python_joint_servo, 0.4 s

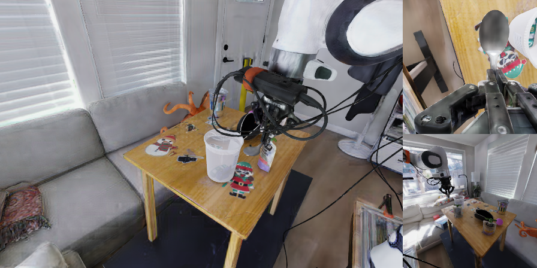R joints -12 -22 25 -123 11 106 118, 445 143 180, 5 5 -100, 94 -33 4, 7. Camera 348 604 468, 46 -71 -53, -83 -55 2
arm.servo_j([-0.213, -0.389, 0.437, -2.153, 0.194, 1.852, 2.067])
arm.gripper.move(0.007)

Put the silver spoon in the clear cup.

arm.servo_j([-0.238, -0.096, 0.629, -1.795, -0.232, 1.587, 2.215])
arm.gripper.move(0.000)
